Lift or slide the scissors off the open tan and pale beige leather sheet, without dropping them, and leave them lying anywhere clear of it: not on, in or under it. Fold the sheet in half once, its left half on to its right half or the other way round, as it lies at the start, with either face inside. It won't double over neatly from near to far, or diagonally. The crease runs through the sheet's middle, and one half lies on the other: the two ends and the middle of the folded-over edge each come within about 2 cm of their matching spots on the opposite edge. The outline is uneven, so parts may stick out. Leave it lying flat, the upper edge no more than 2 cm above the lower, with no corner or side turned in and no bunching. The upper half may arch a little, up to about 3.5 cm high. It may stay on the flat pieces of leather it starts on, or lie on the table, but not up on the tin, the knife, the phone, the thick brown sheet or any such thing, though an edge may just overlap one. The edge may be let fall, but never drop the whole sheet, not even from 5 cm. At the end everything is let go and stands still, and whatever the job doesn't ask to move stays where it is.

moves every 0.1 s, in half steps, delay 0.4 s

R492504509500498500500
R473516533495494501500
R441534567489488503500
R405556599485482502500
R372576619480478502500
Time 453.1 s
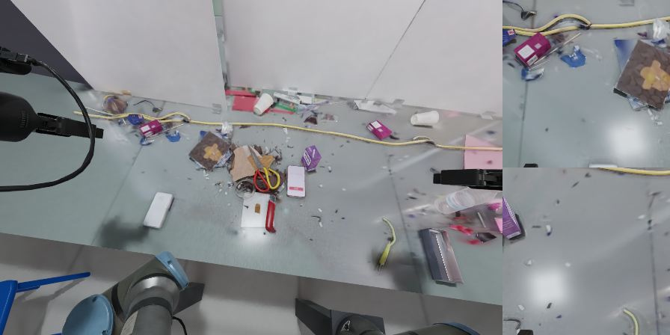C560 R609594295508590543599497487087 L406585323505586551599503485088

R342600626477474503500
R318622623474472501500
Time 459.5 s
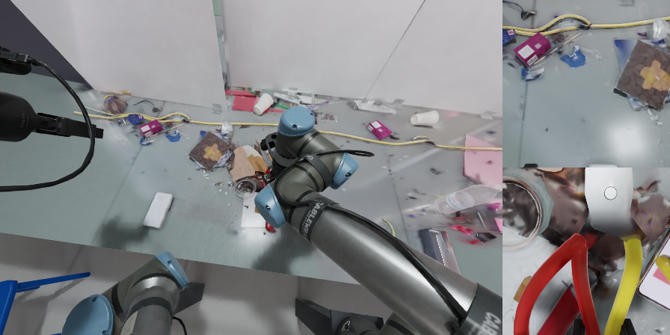C560 R525658322500600500592500538024 L406585323505586551599503485088

hold
R510502499
R538510499500496500490
R577522497500492500490
R614532490500486500490
R643540479500484500490
R663546466502480501490
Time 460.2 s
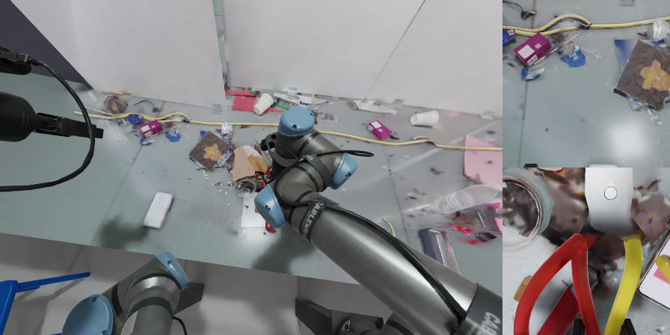C560 R526658322500600500592500538024 L406585323505586551599503485088

R674552451502478501490
R678556435502476501490
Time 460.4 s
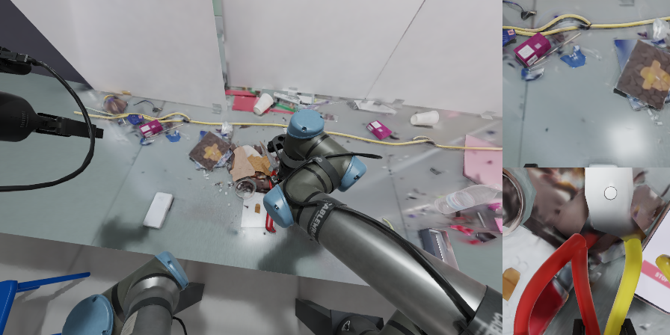C560 R534661322500600500591500541024 L406585323505586551599503485088

R672556422500478500490
R660556410500478500490
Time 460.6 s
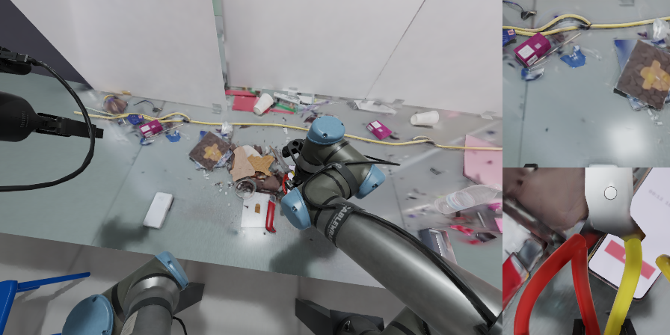C560 R547665319500600499589500546024 L406585323505586551599503485088

R640552405500480500490
R620546407500480500490
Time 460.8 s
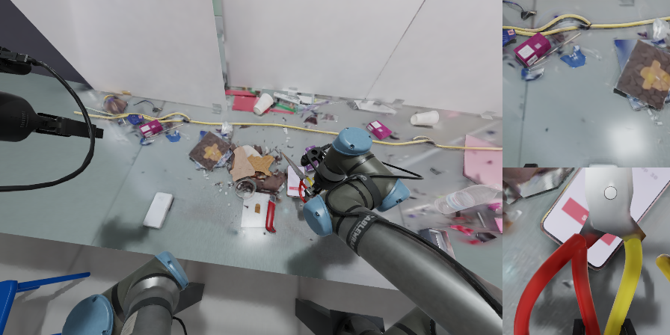C560 R563670315500600500585500553024 L406585323505586551599503485088

R593538416500484500490
R569530432501488498490
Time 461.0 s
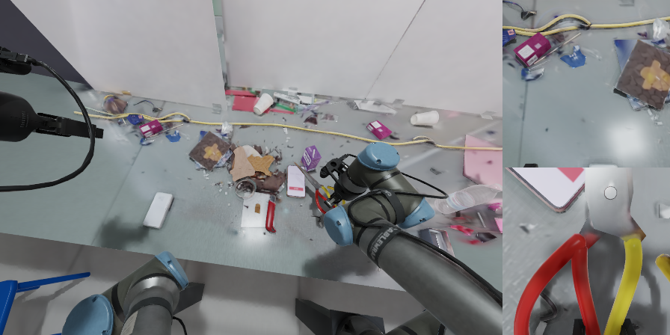C560 R579675307500600500581500558024 L406585323505586551599503485088

R540518457501494498490
R519508481
